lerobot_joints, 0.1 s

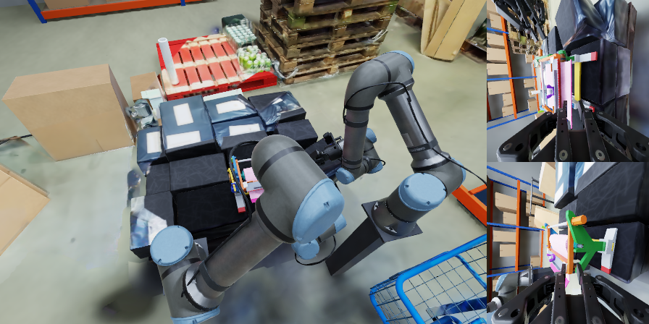R joints -70 -145 -143 53 144 34, 348 -183 222, 6 87 -50, 10 -50 -86, 26. L joints -166 -133 -110 -189 -144 203, 184 8 207, 82 -1 -57, -57 0 -82, 26. Camera -264 245 1146, 59 -12 -79, -22 -98 -1
{"right_j1.pos": -69.7, "right_j2.pos": -145.4, "right_j3.pos": -142.8, "right_j4.pos": 52.8, "right_j5.pos": 143.9, "right_j6.pos": 34.0, "right_grip.pos": 30, "left_j1.pos": -165.6, "left_j2.pos": -132.6, "left_j3.pos": -110.1, "left_j4.pos": -188.6, "left_j5.pos": -143.6, "left_j6.pos": 203.3, "left_grip.pos": 30}

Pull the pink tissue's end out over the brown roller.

{"done": true}
